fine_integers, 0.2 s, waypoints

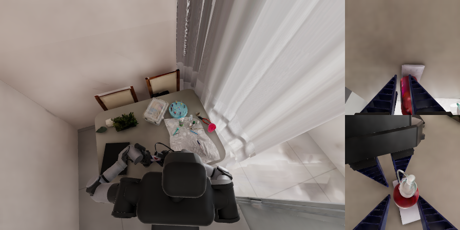R 250 149 45, 12 76 -64, 99 -16 -1, 50. L 233 192 28, 2 -26 -97, 99 13 -2, 25. Camera 12 9 1239, 47 2 -88, 3 -100 -1
24976,14867,4499,-18594,-15757,-8602,4986,23347,19235,2814,19347,22183,-2710,2507

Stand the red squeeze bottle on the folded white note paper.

25111,14846,4680,-18569,-15707,-8695,5034,23656,19954,4310,19270,22113,-2612,2636
